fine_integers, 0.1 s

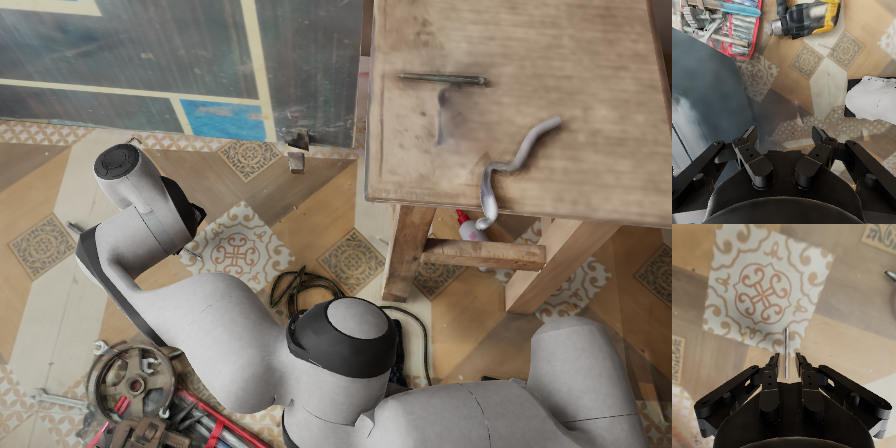R 705 -490 44, 0 0 -100, 28 96 0, 26. L 335 271 327, 4 2 -100, -100 5 -3, 85. Camera 301 -171 1057, 9 -39 -92, -98 -22 0
70542,-49023,4418,-4515,-31082,43,2586,33491,27099,32653,-21385,22460,-149,8491

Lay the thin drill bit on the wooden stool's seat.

70631,-49216,2839,-4598,-31073,62,2599,33491,27098,32653,-21385,22460,-149,8493
